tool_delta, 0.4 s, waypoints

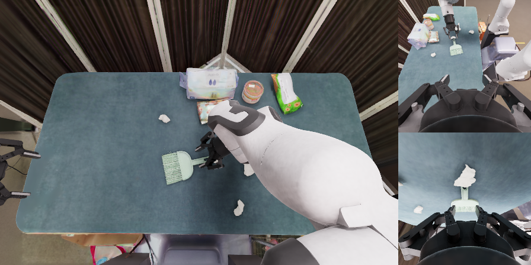R 9 784 211, -63 77 -15, 23 0 -97, 54. L -412 531 98, 56 83 0, 1 0 -100, 85. Camera 850, 0 93 37, 100 0 0

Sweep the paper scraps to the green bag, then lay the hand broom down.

R528498538500500500489 L500500499
